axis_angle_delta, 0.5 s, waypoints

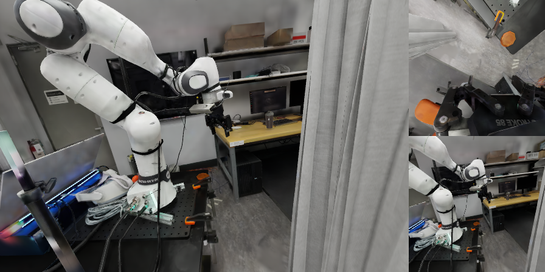R 295 165 256, 9 10 -99, -71 71 1, 87. Camera 295 -533 468, -11 95 -28, 99 7 -13

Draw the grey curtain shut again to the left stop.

position: 7.4 -15.0 13.9; rotation: 0.47 -0.63 -0.62 21.0; gripper: 8.7
